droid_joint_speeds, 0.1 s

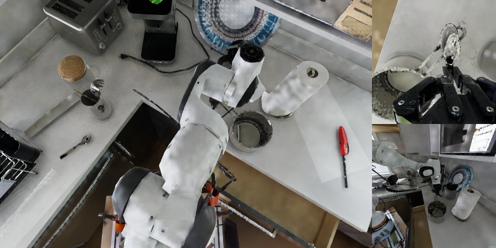R joints -22 0 -7 -116 0 123 66, 506 -285 156, 8 -6 -100, 99 -10 9, 16. Camera 85 -85 1015, 34 0 -94, -1 -100 0

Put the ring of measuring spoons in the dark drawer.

[-0.01, -0.74, -0.01, -0.78, -0.08, -0.10, -0.04, 1.00]
